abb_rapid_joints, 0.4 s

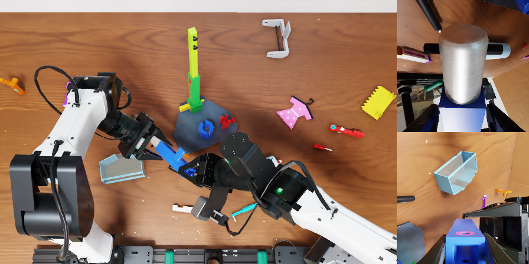R joints 50 72 43 -10 -23 -112, 192 62 181, 18 78 -60, 6 59 80, 26. L joints -2 102 70 -77 46 -40, 255 122 143, -24 -70 -67, 76 -57 32, 37. Camera 29 36 909, 33 0 -94, 0 -100 0
T_ROB_R: MoveAbsJ [50.2,72.2,42.6,-10.4,-22.6,-112.2], vmax, fine, tool0;
T_ROB_R: g_MoveTo 26.1;
T_ROB_L: MoveAbsJ [-2.3,102.3,70.3,-77.1,45.6,-40.1], vmax, fine, tool0;
T_ROB_L: g_MoveTo 37.5;

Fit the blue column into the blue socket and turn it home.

T_ROB_R: MoveAbsJ [50.0,72.0,42.8,-9.3,-23.6,-112.1], vmax, fine, tool0;
T_ROB_R: g_MoveTo 0.0;
T_ROB_L: MoveAbsJ [-2.3,102.3,70.3,-77.1,45.7,-40.3], vmax, fine, tool0;
T_ROB_L: g_MoveTo 37.1;
